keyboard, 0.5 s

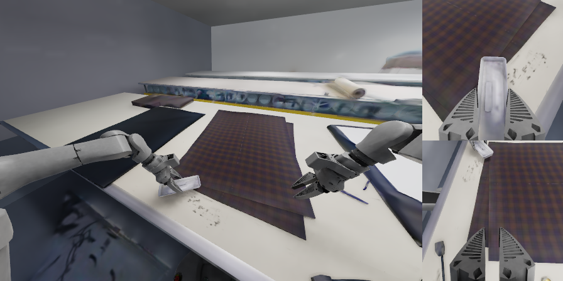R 366 492 298, -36 93 12, 32 0 95, 39. L -186 577 400, 38 92 11, 27 0 -96, 84. Base. Camera 633, -1 57 82, 100 2 0

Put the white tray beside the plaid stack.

R> x1 L> a38 r1 w40 q10 x14
